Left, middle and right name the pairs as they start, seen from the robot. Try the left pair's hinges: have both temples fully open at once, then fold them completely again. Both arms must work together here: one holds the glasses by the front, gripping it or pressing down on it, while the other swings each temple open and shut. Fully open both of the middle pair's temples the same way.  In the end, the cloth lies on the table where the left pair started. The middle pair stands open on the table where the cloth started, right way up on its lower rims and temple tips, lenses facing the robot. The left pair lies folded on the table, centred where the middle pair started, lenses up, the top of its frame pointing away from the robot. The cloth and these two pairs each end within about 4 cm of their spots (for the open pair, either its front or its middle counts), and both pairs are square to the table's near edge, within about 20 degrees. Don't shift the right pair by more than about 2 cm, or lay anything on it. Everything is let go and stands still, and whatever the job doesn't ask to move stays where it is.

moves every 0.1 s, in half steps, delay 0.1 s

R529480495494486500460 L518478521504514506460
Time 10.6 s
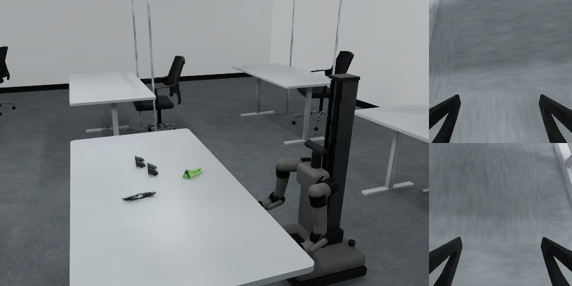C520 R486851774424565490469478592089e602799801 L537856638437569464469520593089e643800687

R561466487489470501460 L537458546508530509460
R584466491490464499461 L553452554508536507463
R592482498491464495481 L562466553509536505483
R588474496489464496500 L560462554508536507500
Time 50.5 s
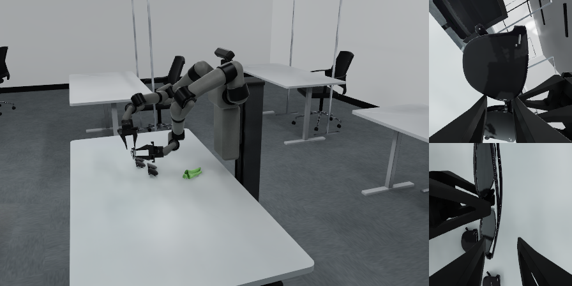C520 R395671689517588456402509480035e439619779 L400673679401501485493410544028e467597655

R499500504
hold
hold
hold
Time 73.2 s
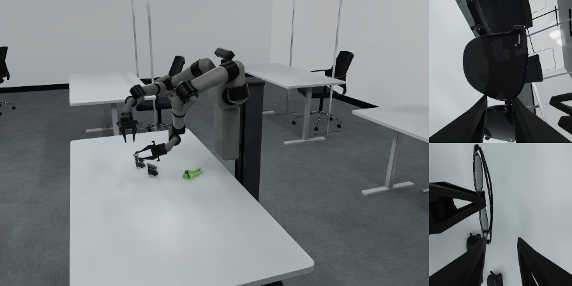C520 R395660685513588455401507485035e437606778 L406674672406521472471409529028e471589650

R521502543514492515500 L527498457518478477500
R529524546515494518500 L527494458518478477500
R532540549517496518500 L526494460520476477500
R528544554517500518500 L529496459520476477500
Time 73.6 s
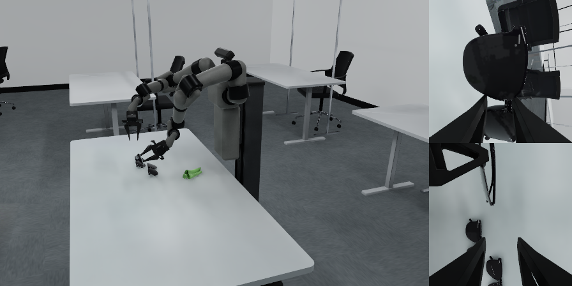C520 R399661693506593463402498481035e439603784 L412674663417541462452413511028e475582646

R529542552517500518500 L527498463522478480500
R531542551517498518500 L528500467522478478500
R532540549517498518500 L525502475524478479500
R532540549514498520500 L522504480525480481500
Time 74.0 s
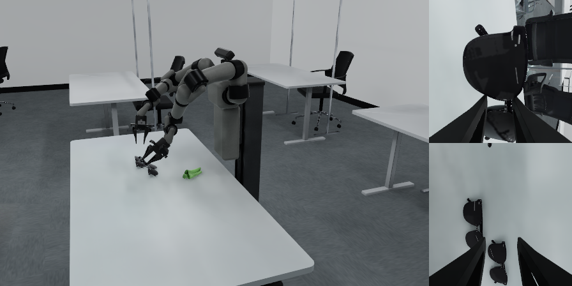C520 R404669703493596474403487480035e443601789 L417675656431559457439422491028e481576642

R533540547515498518500 L523508482525480481500
R534540550515498518500 L522510484525480481500
R531540544515498518500 L519508487527480484500
R534540543515498518500 L516508484527478484500
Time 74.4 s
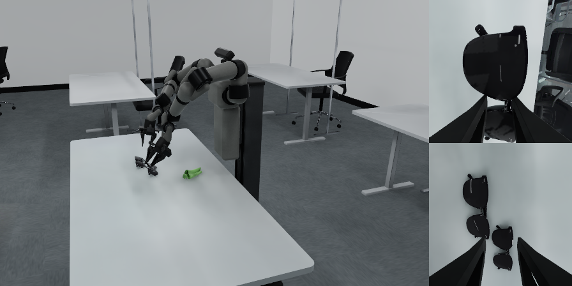C520 R410677713479597485406476478035e446602793 L422678654447575461431435469028e485574639

R523526525509498510500 L509504486516486491500
R523526501503500503517 L507502492515488492500
R517530489503502505517e490520480 L512508496518488489500
R524538485503500503510e487524475 L510506491518486489500
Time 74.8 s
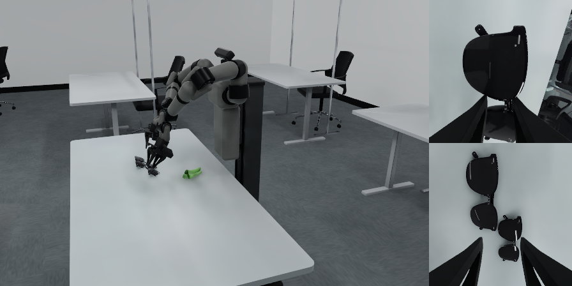C520 R413683718472595491407470477046e447604793 L425679652457584466429445455028e487573636

R521524488 L504502493510492495500
R507512485 L507504498508494494500
R509516486 L506504500510494495500
R512520483 L505504497510492495500
